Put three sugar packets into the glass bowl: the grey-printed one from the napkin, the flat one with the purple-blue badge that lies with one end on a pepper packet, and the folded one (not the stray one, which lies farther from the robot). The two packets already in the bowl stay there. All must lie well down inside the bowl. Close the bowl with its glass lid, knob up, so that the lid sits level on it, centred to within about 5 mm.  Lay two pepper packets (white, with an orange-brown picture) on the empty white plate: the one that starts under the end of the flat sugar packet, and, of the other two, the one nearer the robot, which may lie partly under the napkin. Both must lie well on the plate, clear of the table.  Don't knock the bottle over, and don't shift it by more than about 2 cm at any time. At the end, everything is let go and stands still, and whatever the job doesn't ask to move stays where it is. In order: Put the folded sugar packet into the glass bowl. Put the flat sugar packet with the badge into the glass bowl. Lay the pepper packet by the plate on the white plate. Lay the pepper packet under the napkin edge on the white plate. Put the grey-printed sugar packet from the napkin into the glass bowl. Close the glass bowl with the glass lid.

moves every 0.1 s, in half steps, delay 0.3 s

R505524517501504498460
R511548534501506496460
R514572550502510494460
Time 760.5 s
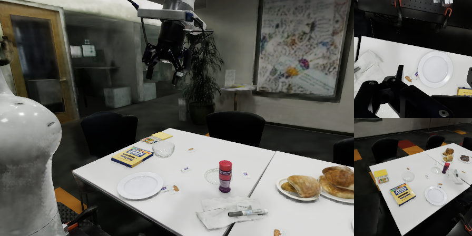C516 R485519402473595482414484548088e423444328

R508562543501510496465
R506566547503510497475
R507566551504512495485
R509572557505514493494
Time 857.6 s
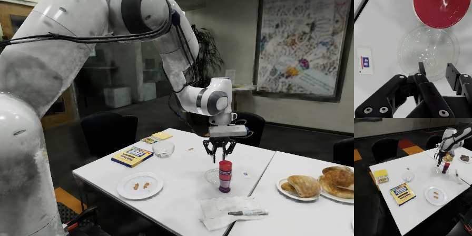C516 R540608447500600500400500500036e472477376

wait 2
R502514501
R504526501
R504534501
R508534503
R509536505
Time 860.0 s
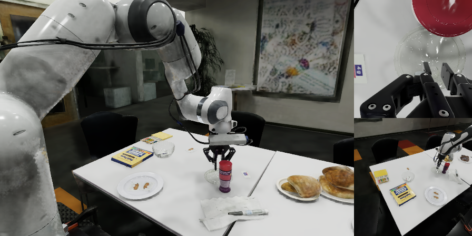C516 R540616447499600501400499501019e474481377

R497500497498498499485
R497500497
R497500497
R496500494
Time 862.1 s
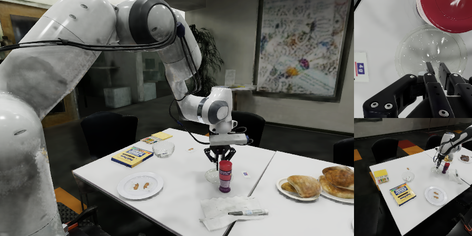C516 R541617447500600500400500500016e474482378

R455390588
R448398590503506499490
R444414584504506499490
R461440562504506501490
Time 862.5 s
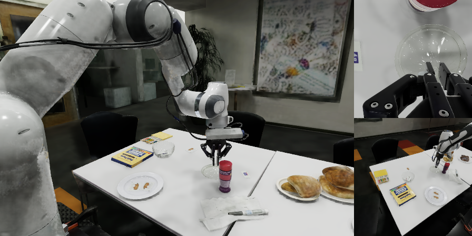C516 R537613451499600498400499498016e472480379

R457456561504506501490
R452464563504506501490
R442464573504506501490
R451466565504506499490
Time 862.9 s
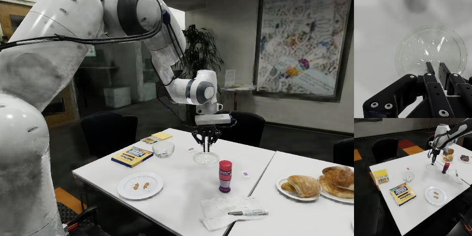C516 R529602462500600498400500497016e466476381

R448468568504506499490
R446472568504506499490
R438474571504506499490
R452474561504506499490
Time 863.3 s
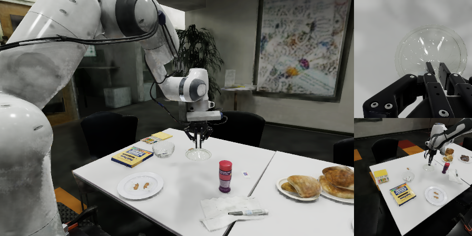C516 R521600469500600498400500497016e463476383

R449476565504506499490
R448478568504506499490
R441478576504506499490
R452480568504506501490
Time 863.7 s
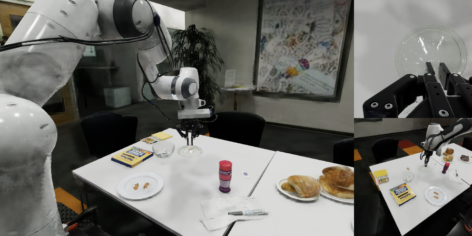C516 R510599476500600498400500498016e459476386

R449484571504504501490
R448486575504504501490
R441488581504506499490
R455488571504506499490
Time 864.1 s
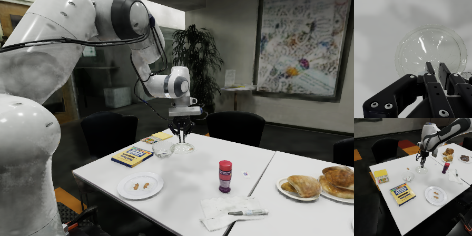C516 R502598482500600498400500498016e456476389

R450488573504506499490
R447488577504506501490
R450488573504506501490
R450490573504506501490
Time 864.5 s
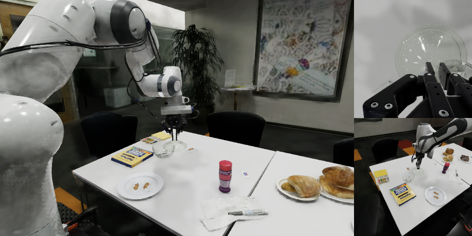C516 R492598490500600498400500498016e453478392

R456492569506506502490
R462494563506506502490
R474492554504506501490
R480494548504506501490
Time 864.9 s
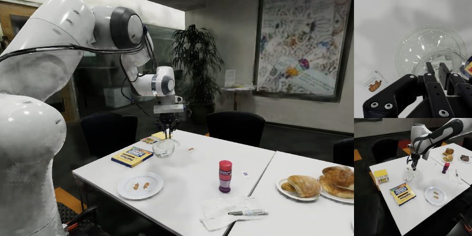C516 R485598496500600497400500498016e450480395

R486496546504506501490
R487498542504506501490
R488498540504504501490
R488496538506504500490
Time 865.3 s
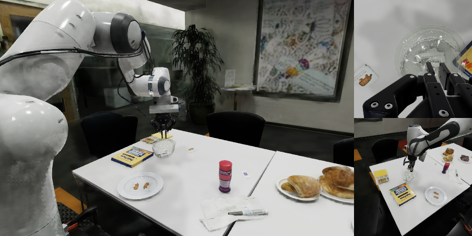C516 R479599501500600498400500498016e448483398

R492498535506506500490
R495500532506506502490
R499500532506506502490
R502496530506506500490
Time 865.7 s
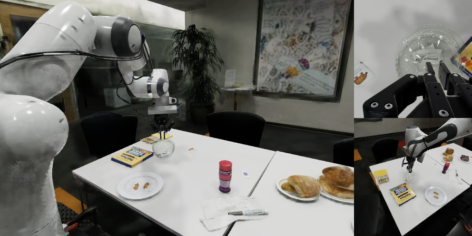C516 R477601503500600497400500498016e448485400

R502492530506506500490
R502488530506506500490
R501486532506506500490
R502486530506504500490
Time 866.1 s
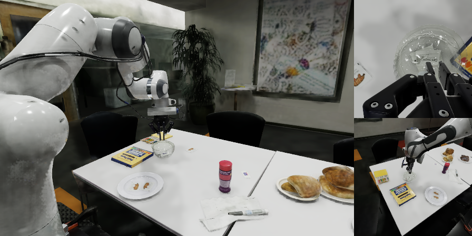C516 R476603503500600497400500498016e448486400

R501490526506504500490
R500494517
R499498508
R501502504
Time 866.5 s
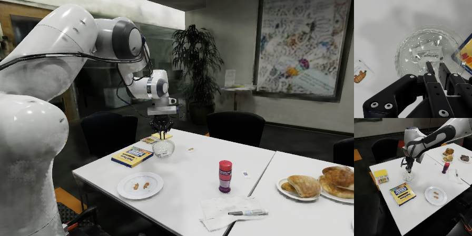C516 R477602505500600498400500499016e448486400

hold
hold
hold
hold
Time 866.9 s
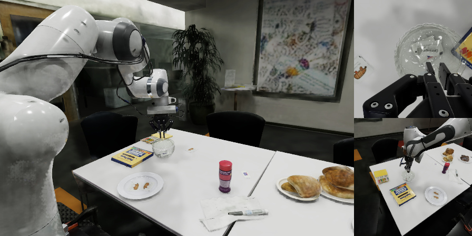C516 R476601507500600499400500500016e448487401

hold
hold
hold
hold
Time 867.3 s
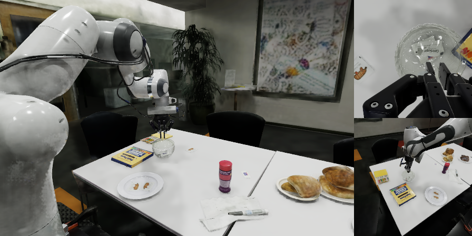C516 R477601507500600500400500501016e448488401

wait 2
R499504497
R499508497
R499512497
R499518497
R499518497
R499516497
R499512497
R501510498
R501506498
